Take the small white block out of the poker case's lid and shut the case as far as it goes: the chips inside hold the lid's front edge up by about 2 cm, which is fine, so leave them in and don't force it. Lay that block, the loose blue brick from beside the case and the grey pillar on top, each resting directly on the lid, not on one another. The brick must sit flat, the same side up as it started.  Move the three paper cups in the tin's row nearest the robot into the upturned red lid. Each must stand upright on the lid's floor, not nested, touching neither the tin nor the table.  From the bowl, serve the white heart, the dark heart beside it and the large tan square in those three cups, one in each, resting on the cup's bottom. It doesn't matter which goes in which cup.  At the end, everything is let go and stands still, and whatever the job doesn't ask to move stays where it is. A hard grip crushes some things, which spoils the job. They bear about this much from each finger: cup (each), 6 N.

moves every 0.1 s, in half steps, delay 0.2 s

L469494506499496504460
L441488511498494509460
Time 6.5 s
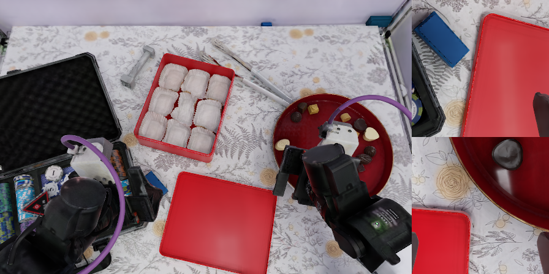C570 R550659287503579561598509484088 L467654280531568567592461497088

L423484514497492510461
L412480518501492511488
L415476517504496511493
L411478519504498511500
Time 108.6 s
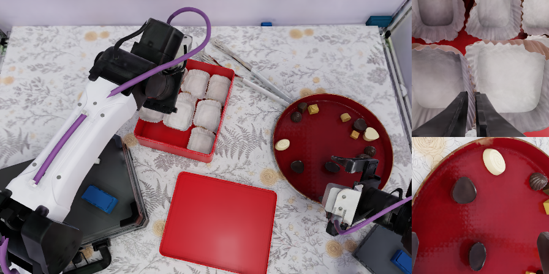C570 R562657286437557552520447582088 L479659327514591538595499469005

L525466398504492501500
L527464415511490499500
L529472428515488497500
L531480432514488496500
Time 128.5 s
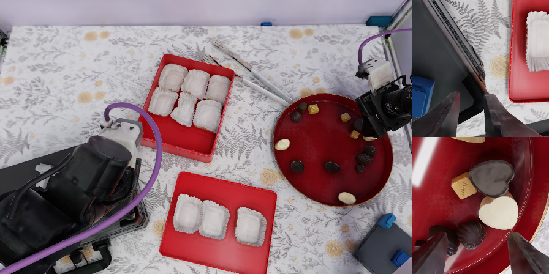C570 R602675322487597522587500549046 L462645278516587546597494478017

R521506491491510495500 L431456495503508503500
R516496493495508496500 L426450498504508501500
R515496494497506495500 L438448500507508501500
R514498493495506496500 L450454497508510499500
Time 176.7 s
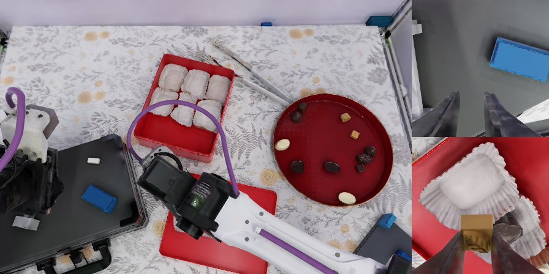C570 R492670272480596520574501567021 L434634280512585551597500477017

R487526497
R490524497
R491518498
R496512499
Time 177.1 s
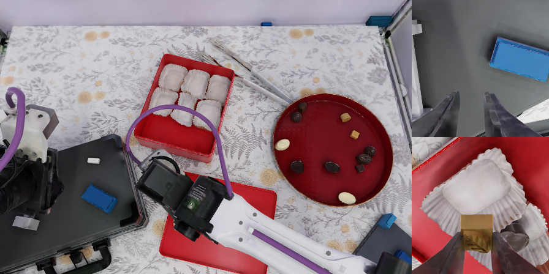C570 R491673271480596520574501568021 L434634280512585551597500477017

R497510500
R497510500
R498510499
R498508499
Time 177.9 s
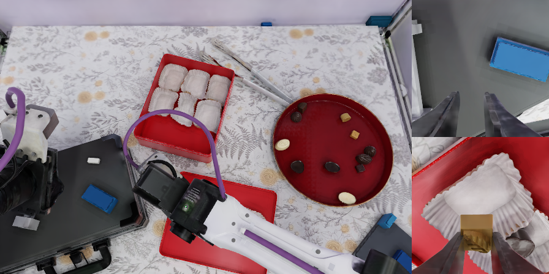C570 R490676271482596520573500568021 L434634280512585551597500477017

R497494503
R497494503
R497496503
R497496503
R499496502
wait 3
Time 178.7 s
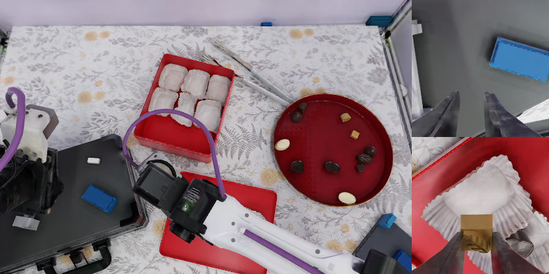C570 R490675271481596521573499568021 L434634280512585551597500477017

R502510501
R506520502
R506530502
R507536501
R508542496
R508540496
R508538496
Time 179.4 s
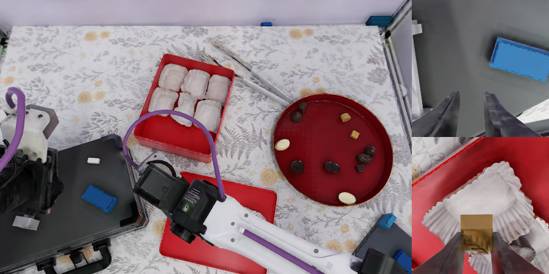C570 R489677272480596521573500568021 L434634280512585551597500477017

R508536496
R508536496
R508530496
R510526498
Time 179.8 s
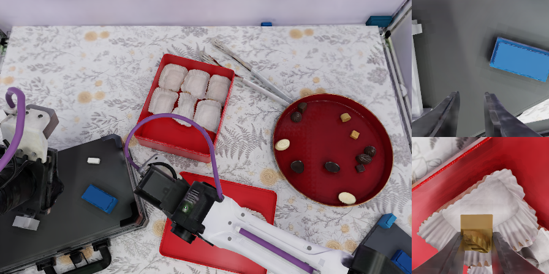C570 R489680272480596521573500568021 L434634280512585551597500477017

R510520498
R511518496
R512518495
R512518495
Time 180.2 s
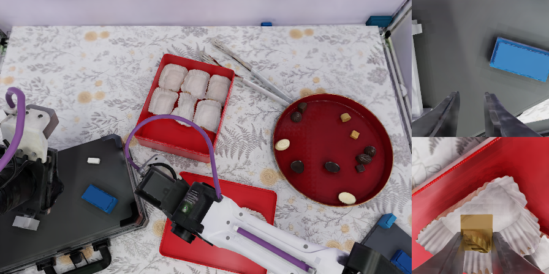C570 R489681272480596522573500568021 L434634280512585551597500477017

R511516493
R505508497
R501504498
hold
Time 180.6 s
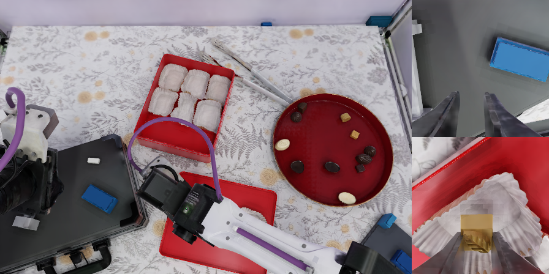C570 R490683271481596521573499568021 L434634280512585551597500477017

hold
hold
hold
R500500500500500500514
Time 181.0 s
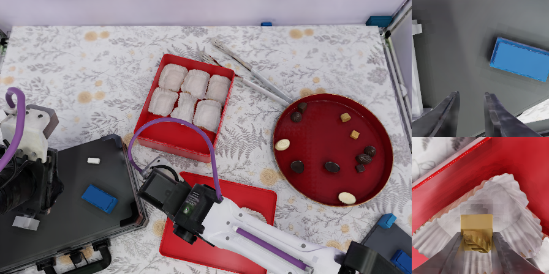C570 R490684271481596521573500568021 L434634280512585551597500477017

R500500500500500500512
R500500500500500500510
hold
hold
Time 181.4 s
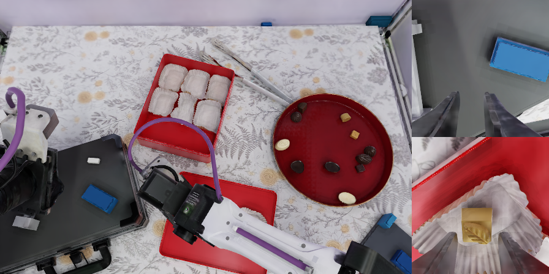C570 R490684271481596521573500568032 L434634280512585551597500477017

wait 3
R500478500
R500454500
R500432500
R497410500
R522406508
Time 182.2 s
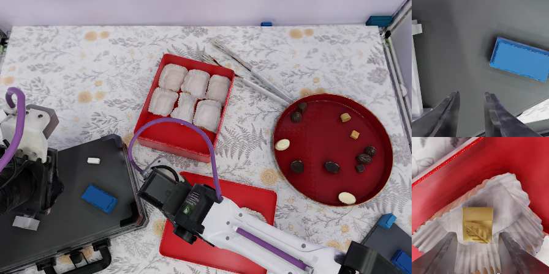C570 R491683271482596520573499568032 L434634280512585551597500477017

R552410510
R573418512502502504500
R589430515502504504500
R596448513
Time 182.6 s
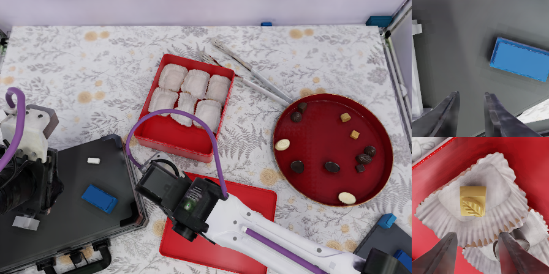C570 R493675272483596521574499568032 L434634280512585551597500477017

R599460510500500503500
R570466504
R566464506
R566460508503496505500
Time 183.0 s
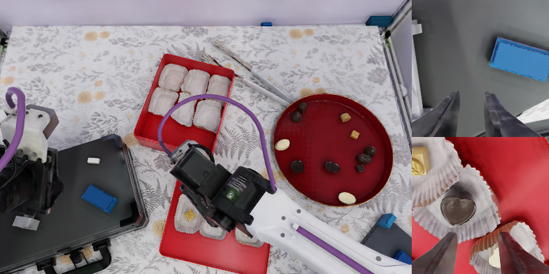C570 R507669275483596522577499564032 L434634280512585551597500477017

R583462510
R569464508
R567464507502498504500
R569466505
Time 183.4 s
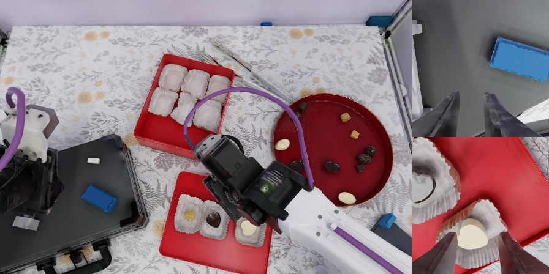C570 R518666277483596523578499563032 L434634280512585551597500477017

R587468505499498504500
R570470504
R568468502
R565470500502494504500
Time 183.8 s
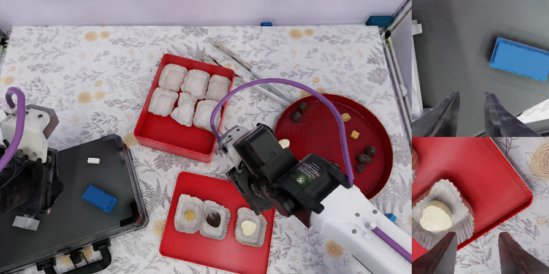C570 R529664280483596524579499561032 L434634280512585551597500477017

R581470500500496503500
R568474500
R565470500
R564472499499492504500
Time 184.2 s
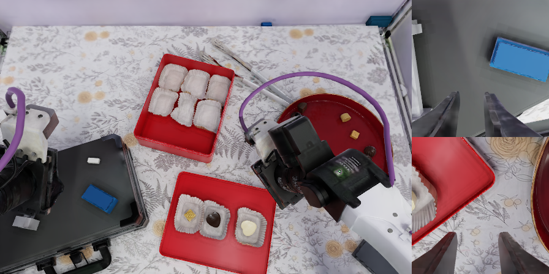C570 R540661282483595525581499559032 L434634280512585551597500477017

R571472499499494504500
R564472499502496504500
R549474497502494504500
R535478495503490505500
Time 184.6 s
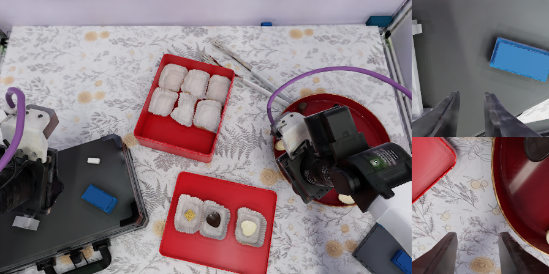C570 R551659284484596524582499558032 L434634280512585551597500477017

R532482496502492507500
R529484496503494505500
R522484495503494505500
R516484493502494504500
